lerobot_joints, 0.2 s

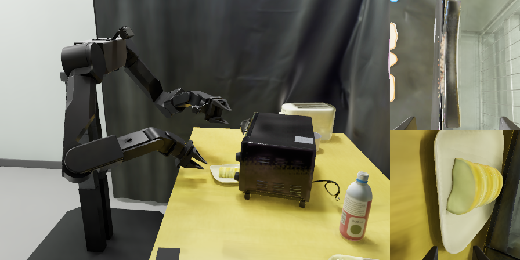R joints -10 38 32 -111 34 38 33, 421 -195 58, 80 17 -57, 56 12 82, 22. L joints 34 -16 -44 99 -44 -30 -8, 506 -49 205, 69 -71 -16, -20 2 -98, 53. Camera 504 -1269 589, -10 93 -34, 99 10 0
{"right_j1.pos": -10.2, "right_j2.pos": 37.8, "right_j3.pos": 32.2, "right_j4.pos": -111.3, "right_j5.pos": 33.9, "right_j6.pos": 37.8, "right_j7.pos": 33.4, "right_grip.pos": 22, "left_j1.pos": 34.4, "left_j2.pos": -16.3, "left_j3.pos": -44.2, "left_j4.pos": 99.0, "left_j5.pos": -44.0, "left_j6.pos": -29.8, "left_j7.pos": -8.2, "left_grip.pos": 53}

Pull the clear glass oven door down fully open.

{"right_j1.pos": -11.5, "right_j2.pos": 36.7, "right_j3.pos": 33.9, "right_j4.pos": -107.2, "right_j5.pos": 36.7, "right_j6.pos": 35.8, "right_j7.pos": 29.9, "right_grip.pos": 23, "left_j1.pos": 34.5, "left_j2.pos": -16.2, "left_j3.pos": -44.2, "left_j4.pos": 98.6, "left_j5.pos": -44.1, "left_j6.pos": -29.4, "left_j7.pos": -8.1, "left_grip.pos": 54}
